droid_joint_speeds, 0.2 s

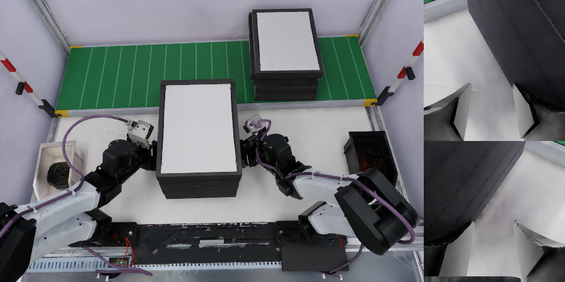R joints 34 71 13 34 -3 3, 260 -118 70, 73 55 -41, 58 -81 -7, 53. L joints -32 56 11 20 -3 -7, 251 154 79, 79 -43 -44, -44 -89 9, 53. Camera -177 -51 953, 46 3 -89, 0 -100 -4

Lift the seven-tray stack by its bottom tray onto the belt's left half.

[0.01, 0.13, 0.35, -0.06, 0.02, 0.00, 0.35, 0.34, 0.06, 0.26, -0.06, 0.44, 0.21, 0.35]
